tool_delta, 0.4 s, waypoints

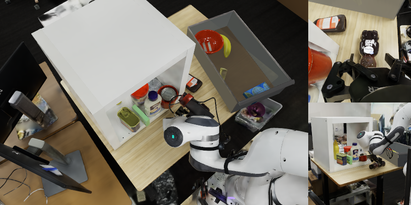R 177 989 410, 35 78 52, 72 13 -68, 88. Camera 1031, -1 90 44, 100 1 0

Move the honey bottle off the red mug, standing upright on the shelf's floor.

R475500502482542495501
